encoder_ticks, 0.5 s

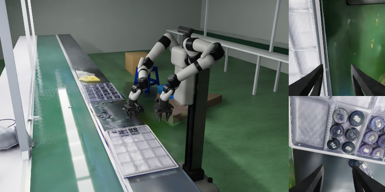R joints -49 -18 -70 -64 -29 60 -76, 439 170 95, 0 0 -100, 99 17 0, 42. L joints -62 90 -82 -121 -5 19 -54, 301 332 131, 0 0 -100, -100 5 0, 41. Camera 939 1685 828, -33 -88 -34, -93 36 0
1486,1844,1246,1324,1713,2730,1181,42,1343,3077,1111,667,1997,2264,1439,41

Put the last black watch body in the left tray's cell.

done
